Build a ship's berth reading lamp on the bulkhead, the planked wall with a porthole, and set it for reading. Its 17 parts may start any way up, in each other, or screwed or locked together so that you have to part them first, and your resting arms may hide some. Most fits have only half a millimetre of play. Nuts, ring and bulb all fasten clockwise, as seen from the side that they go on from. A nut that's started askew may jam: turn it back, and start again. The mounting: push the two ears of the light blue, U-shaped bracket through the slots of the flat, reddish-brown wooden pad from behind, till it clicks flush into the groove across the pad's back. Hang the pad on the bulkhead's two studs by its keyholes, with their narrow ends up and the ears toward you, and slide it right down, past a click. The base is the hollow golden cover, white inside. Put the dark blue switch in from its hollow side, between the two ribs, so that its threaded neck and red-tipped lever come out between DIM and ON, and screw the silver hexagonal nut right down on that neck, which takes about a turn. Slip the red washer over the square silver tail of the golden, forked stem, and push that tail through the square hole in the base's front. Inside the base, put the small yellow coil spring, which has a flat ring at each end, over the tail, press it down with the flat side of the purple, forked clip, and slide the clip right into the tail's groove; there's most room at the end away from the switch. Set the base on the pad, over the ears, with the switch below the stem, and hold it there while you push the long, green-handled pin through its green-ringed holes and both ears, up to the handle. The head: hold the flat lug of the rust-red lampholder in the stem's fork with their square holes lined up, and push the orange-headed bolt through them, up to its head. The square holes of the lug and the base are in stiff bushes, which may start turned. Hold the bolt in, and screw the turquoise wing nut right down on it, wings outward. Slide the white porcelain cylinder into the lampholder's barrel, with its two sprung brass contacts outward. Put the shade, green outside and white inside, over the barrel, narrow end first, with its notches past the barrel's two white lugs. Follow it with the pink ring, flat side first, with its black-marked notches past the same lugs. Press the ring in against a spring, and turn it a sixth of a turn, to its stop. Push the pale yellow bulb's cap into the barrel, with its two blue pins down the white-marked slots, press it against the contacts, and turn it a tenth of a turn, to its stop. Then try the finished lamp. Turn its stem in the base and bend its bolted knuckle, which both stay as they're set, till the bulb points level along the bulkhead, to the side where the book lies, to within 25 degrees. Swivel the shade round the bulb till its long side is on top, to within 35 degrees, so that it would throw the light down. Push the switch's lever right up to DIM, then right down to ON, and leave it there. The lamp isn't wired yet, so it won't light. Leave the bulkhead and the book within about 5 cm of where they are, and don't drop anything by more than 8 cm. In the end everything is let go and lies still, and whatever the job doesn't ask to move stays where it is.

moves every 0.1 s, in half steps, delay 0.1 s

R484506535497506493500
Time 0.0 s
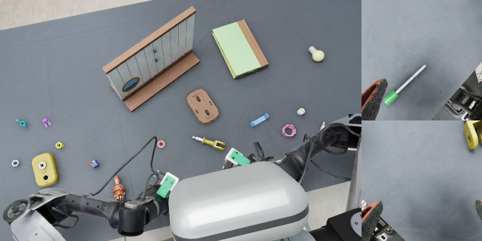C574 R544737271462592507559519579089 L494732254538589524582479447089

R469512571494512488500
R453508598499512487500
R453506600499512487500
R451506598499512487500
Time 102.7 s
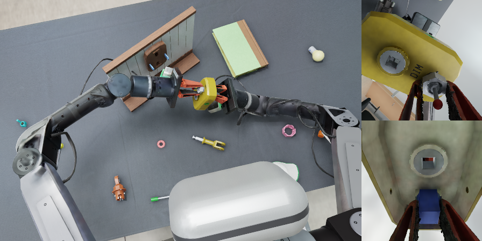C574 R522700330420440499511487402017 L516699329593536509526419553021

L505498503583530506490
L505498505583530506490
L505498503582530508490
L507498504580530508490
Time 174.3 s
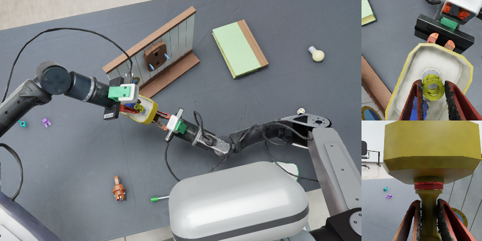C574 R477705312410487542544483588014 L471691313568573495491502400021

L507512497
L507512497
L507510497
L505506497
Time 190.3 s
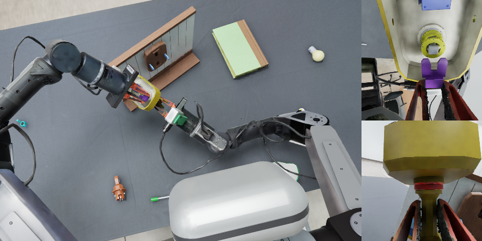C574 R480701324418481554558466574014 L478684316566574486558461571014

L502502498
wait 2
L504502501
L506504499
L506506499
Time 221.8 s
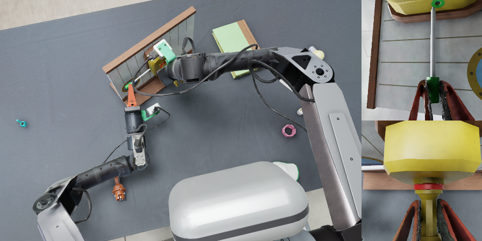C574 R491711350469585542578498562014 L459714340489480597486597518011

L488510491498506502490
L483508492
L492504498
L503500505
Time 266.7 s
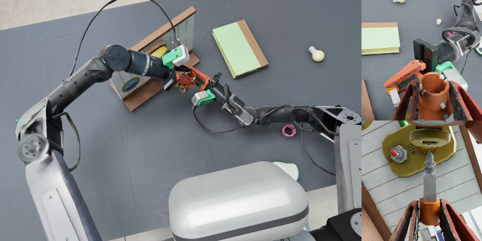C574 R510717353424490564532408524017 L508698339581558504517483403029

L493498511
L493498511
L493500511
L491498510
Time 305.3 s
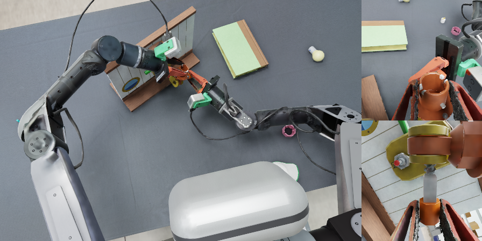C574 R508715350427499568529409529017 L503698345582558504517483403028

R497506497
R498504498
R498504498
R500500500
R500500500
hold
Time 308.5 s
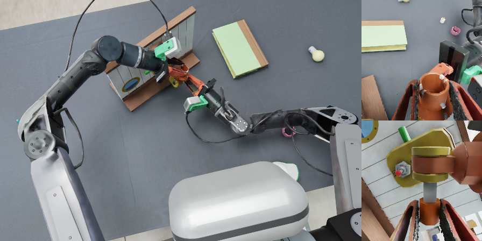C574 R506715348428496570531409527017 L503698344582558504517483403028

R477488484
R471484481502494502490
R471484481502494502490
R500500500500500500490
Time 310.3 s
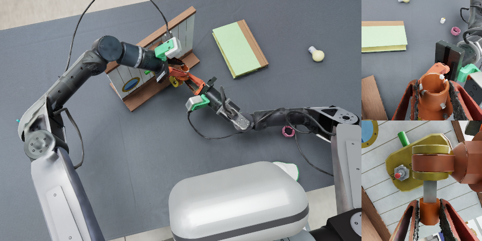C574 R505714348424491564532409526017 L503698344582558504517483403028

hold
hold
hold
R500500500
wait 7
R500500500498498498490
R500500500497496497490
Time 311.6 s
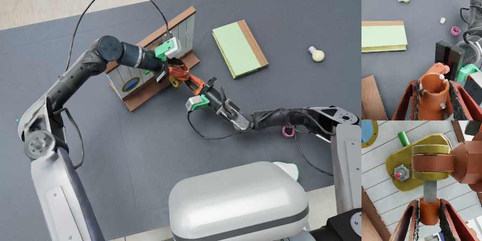C574 R505715348424491564532409526017 L503698344582558504516483403028

R500498502497496497490
R500498502497496495490
R500498502493494494490
R500498502492492492490
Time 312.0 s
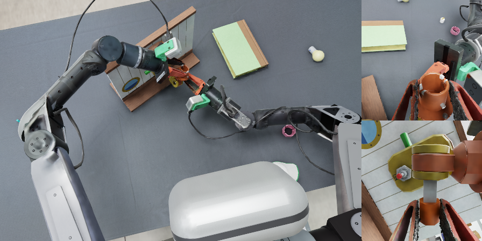C574 R505715348422495562529409530017 L503698344582558503516483403028

R500498502498498498490
R500498502507504506490
R500500502510508509490
R500500500510508509490
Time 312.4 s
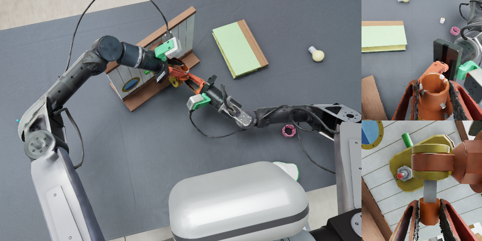C574 R505714348422493562530409527017 L503698344582558504516483403028

R500502500502502500490
R500502500493496494490
R500498500495496497490
hold
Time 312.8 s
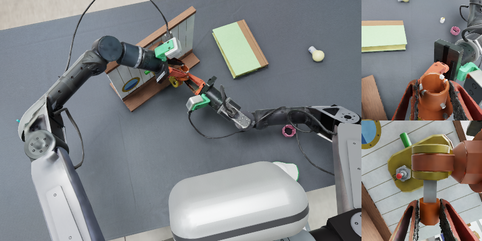C574 R505715348422494562530409528017 L503698344582558504516483403028

hold
hold
hold
hold
hold
R500498500
R500500500
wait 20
R498500500
hold
hold
hold
L500500502498498498490
L497500503495498495490
L497500505493496494490
L497502505493496496490
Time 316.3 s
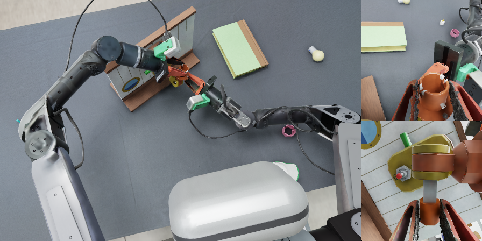C574 R505715348422493562530409528017 L503698345583556504517480403028

L498502502498500500490
L500500498503502503490
L503500497507504506490
L503500495509506506490
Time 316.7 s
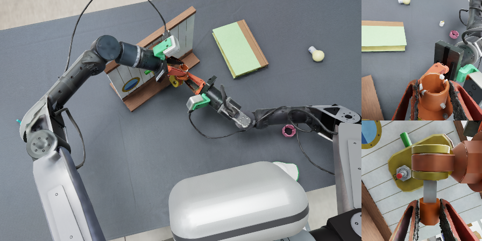C574 R505715348422494563530409528017 L503698345583556503517480403028

R498500498 L505500495509504506490
L505500495509504506490
L503500497509504506490
L506500493507506506490
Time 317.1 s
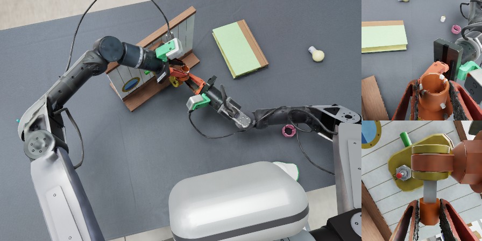C574 R505715348422494563530409528017 L504698344581559504515486402028

L502500498502502502490
L500498502497498497490
L498500502493496494490
L495500503493496494490
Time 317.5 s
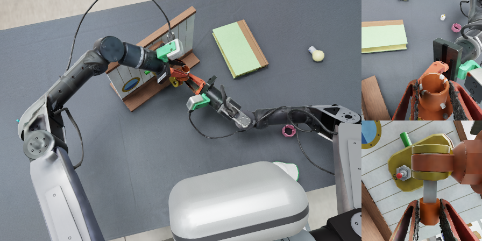C574 R505715348422494563530409528017 L504698344581559504516485402028

hold
hold
hold
hold
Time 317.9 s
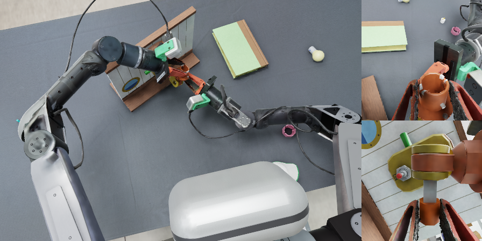C574 R505715348422493563530409528017 L503698344582558504516483403028

R500500500502500500490
R498500500504502501490
R500500498506504501490
R498498498505504503490
R498500498500500500490
R498500500493496494490
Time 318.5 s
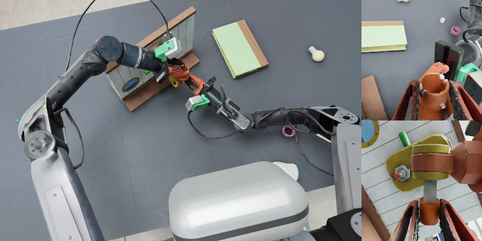C574 R505715348424491564532409525017 L503698344582558504516483403028

R498498498498498500490
R500496500507502506490
R500498500513506507490
R498498498513506507490
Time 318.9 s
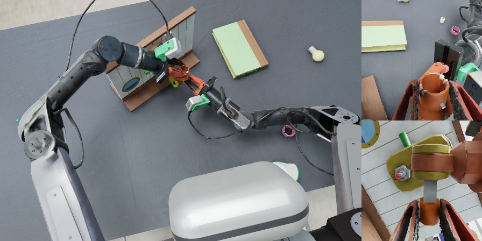C574 R505714348424489564532408523017 L503698344582558504516483403028

R498500498502502502490
R498500498493496496490
R498498498495494497490
R498496498498496498490
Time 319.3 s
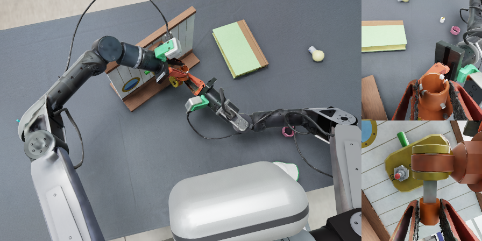C574 R505715348424490564533409524017 L503698344582558504516483403028

hold
R498496498
hold
hold
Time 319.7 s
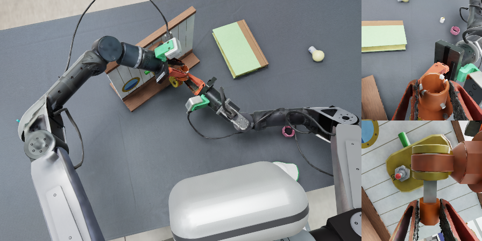C574 R505715348424491564532409525017 L503698344582558504516483403028

hold
hold
R500500500
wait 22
R502502500
hold
L500500502497498497490
L497500503495496497490
L497500505493496494490
L497502505491496494490
L497502505491496494490
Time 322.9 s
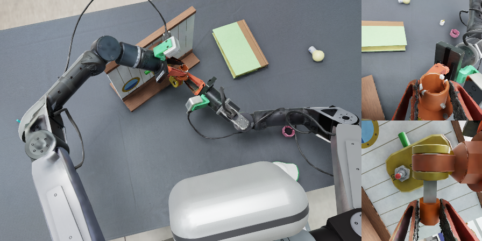C574 R505715348424491564532409525017 L503698345583555503518479404028

L497502505493496494490
L495502505493496494490
L495502505493496494490
L500502502498498500490
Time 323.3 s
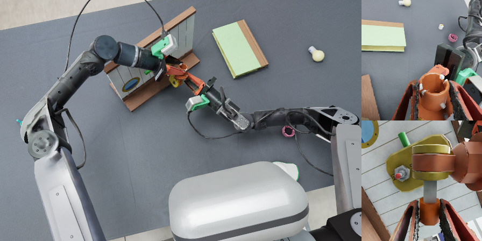C574 R505715348424491564532409525017 L502698346585552503520473406028

L500502500503502503490
R502502500 L503500497507504506490
L503500497509504506490
L503500495507504506490
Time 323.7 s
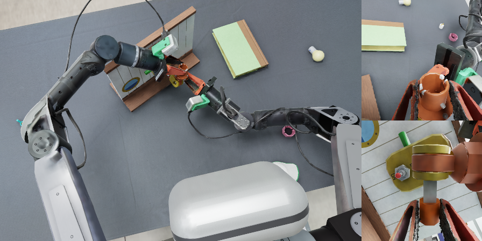C574 R505715348423491564532408525017 L503698345584554503518477404028

L503498495507504506490
L503498495507506506490
L503498495507506506490
L503498495507506506490
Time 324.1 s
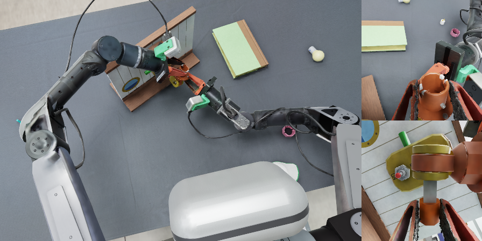C574 R505715348423491564532408525017 L503698345582557504517482403028

L503498495509506506490
L503498495507504504490
L503498495507504504490
L503498495507506506490
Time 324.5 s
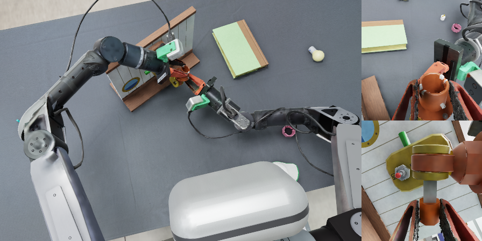C574 R505715348423491564532408525017 L504698344580560504515488402028

L503498495509506506490
R500500500 L503498495509506506490
L503498495507504506490
L500498498502502502490
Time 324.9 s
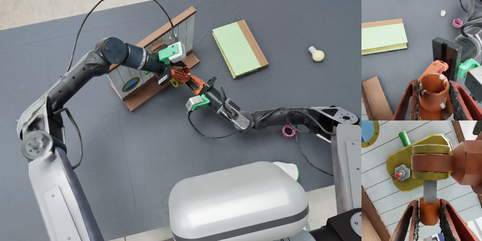C574 R505715348423491564532408525017 L504698343578563505512493401028

L498498502497498497490
R498500500 L497498503493496494490
L495500503491496494490
L495500503491496494490
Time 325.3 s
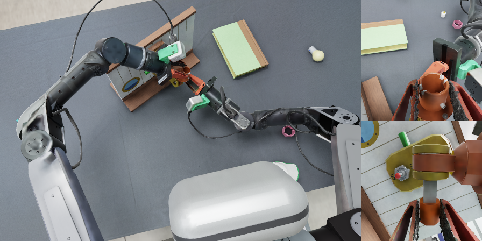C574 R505715348423491563532408525017 L504698343579561505514490401028

R498500500 L497500503493496496490
L495500503493496496490
L495500505491496494490
L497502503493498496490
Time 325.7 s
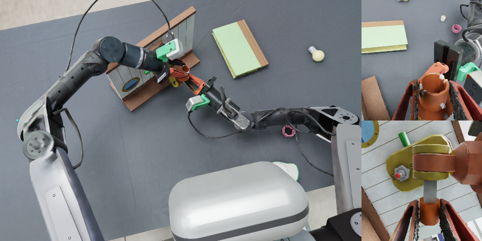C574 R505715348423490563532408525017 L503698344581558504516484403028

R498498500
hold
hold
hold
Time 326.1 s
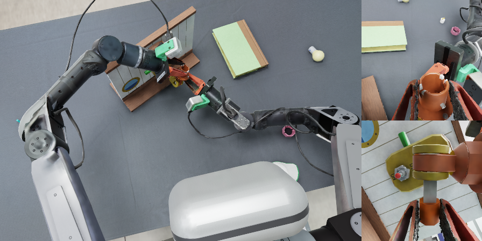C574 R505715348423491564532408525017 L503698344582558504516483403028

hold
R498498498500504502490
R499498496502506502490
R499500496502506502490
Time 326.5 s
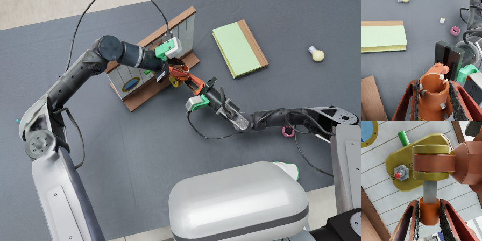C574 R505715348425490565533409525017 L503698344582558503516483403028

R498500498503508503490
R498500498498502498490
R498500498493496494490
R498498498498498498490
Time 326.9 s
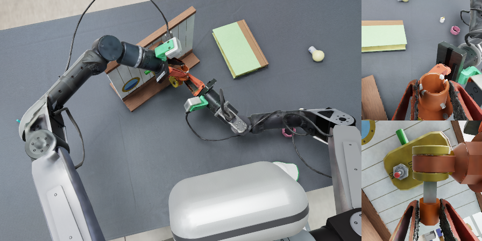C574 R505715348426491567533409525017 L503698344581558503516483403028

R500496500507502504490
R500498500511506507490
R498500500513506507490
R498500498504502501490
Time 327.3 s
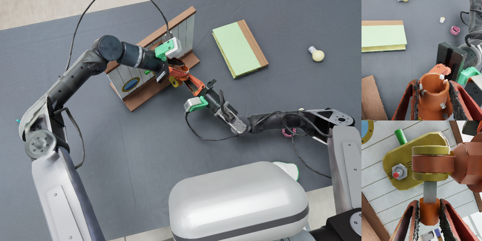C574 R505714348428485568537409519017 L503698344582558503516483403028

R498502498493496494490
R498498498493494496490
R498496500498494498490
hold
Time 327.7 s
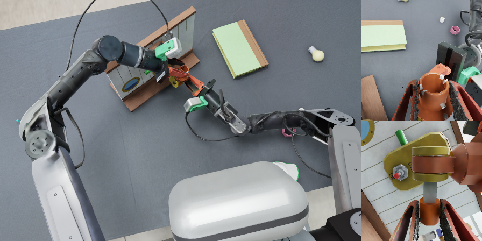C574 R505715348427489568535409523017 L503698344581558503516483403028

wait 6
R500500500
hold
hold
hold
hold
hold
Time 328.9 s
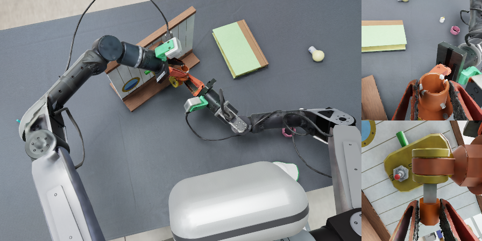C574 R505714348426489567534409523017 L503698344581558503516483403028

hold
R500500500498498500490
R500500500497496497490
R500500500497496497490
R505502503495496495490
R505502503
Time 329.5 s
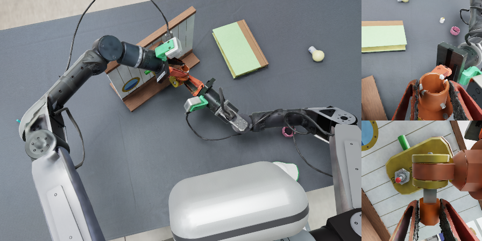C574 R504714347424491565532409526017 L503698344582558503516483403028

R505502505
R505502503502502500490
R505502503502504502490
R505504505
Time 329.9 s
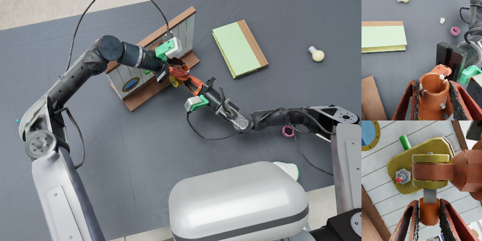C574 R504714347424492564531409527017 L503698344582558503516483403028

R505502505
R503502505
R503502505
R503502503
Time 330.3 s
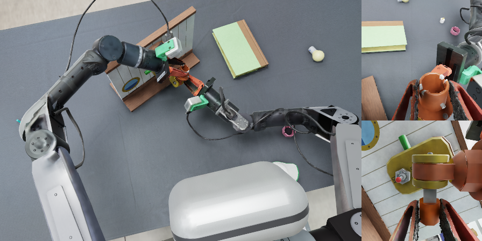C574 R504714347424492565532409526017 L503698344582558503516483403028

hold
R500500500
hold
hold
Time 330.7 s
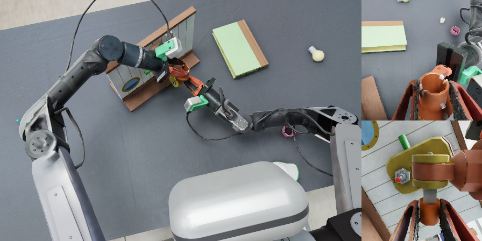C574 R504714347424491565532409526017 L504698344582558503516483403028

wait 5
R500500500500498500490
hold
R500500500498496498490
hold
hold
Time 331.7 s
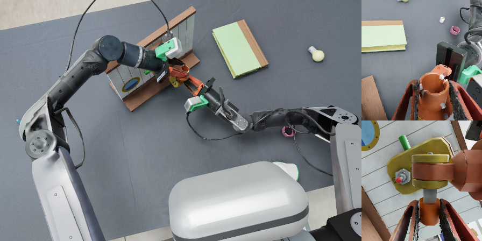C574 R504714347424492564532409526017 L503698344582558503516483403028

R500500500
hold
hold
hold
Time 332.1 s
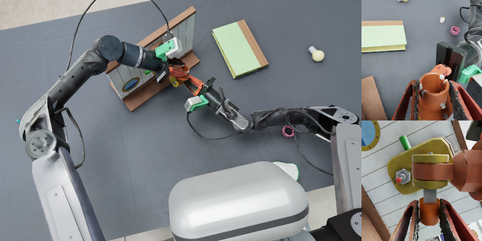C574 R504714348423492564531409526017 L503698344582558503516483403028

hold
hold
R498500498
hold
hold
R500500500
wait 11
R498500500495498497490
R498500498489494493490
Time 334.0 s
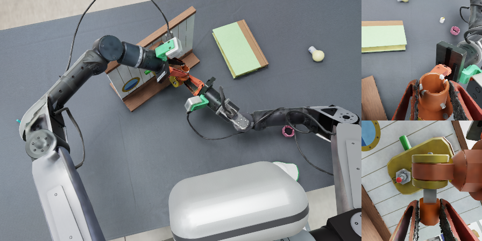C574 R504714348423494564531409528017 L504698344582558503516483403028

R498500500497498497490
R498500500505502505490
R496500499510506509490
R496500499510508509490
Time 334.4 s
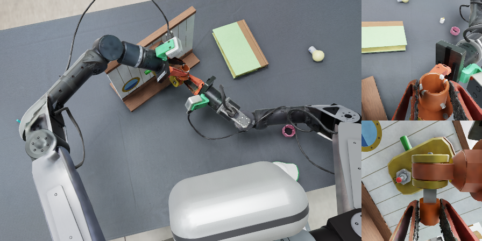C574 R504714348423492563531409527017 L504698344581558503516483403028

R497502497502502502490
R497502497495498495490
R498498498495496497490
hold
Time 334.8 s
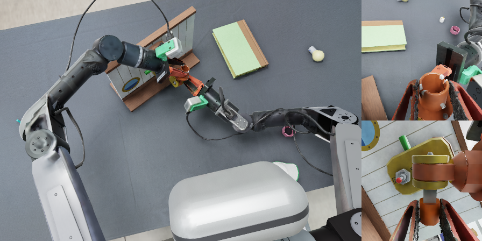C574 R504714347423493564531409527017 L504698344581558503516483403028

R496496499
R497498497
hold
R497498497
R497498497
R497498497
R500500500
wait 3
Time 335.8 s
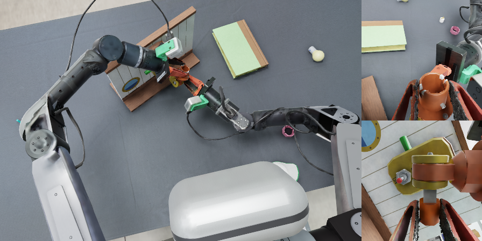C574 R504714347423493564531409528017 L504698344582558503516483403028

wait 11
R498500500
hold
hold
hold
hold
hold
hold
R498498500
hold
hold
R498498498
hold
hold
hold
L498500502498498498490
L497500503495496495490
R498498498 L495500505493494494490
L495502505493496494490
L498500502498500500490
L500500500505502505490
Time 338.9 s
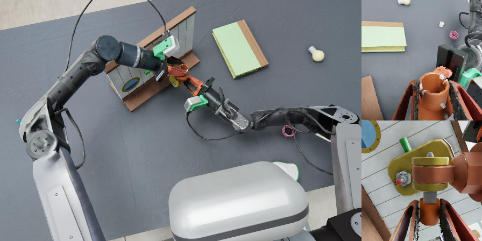C574 R504714347423493563531409528017 L503698345584554503518478404028

L501502496508504508490
L503500497509504506490
L505500495507506506490
L503500497509506506490
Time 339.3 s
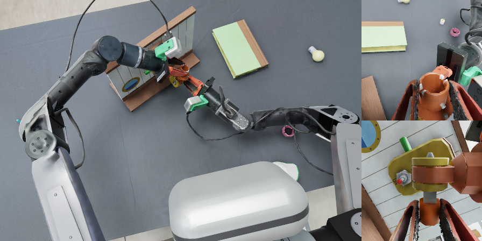C574 R504714347423493564531409528017 L504698344582557504516483403028

L503500495509506506490
L501500494510506509490
L498500500505502503490
L497500505498498500490
